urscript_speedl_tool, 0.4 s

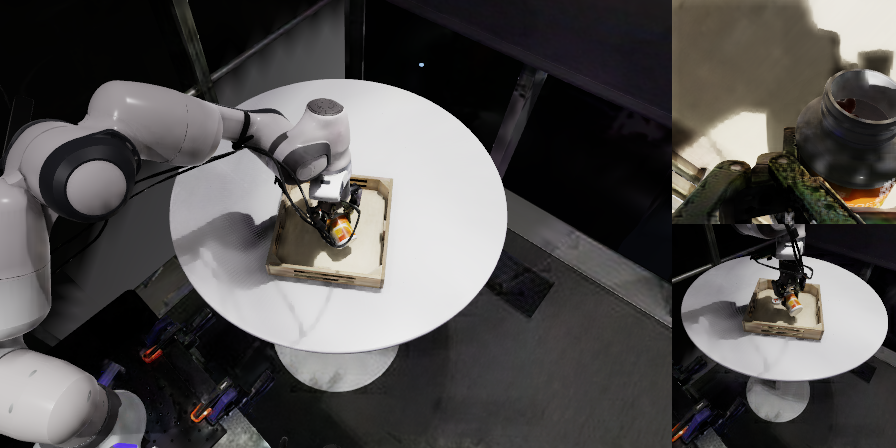R 4 952 622, 7 99 -14, 83 2 56, 55. Camera 1017, 0 84 55, 100 0 0

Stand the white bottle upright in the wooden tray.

speedl(in_tool([0.013, -0.003, -0.035, 0.00, 0.69, 0.00]), a=5)
rq_move(213)
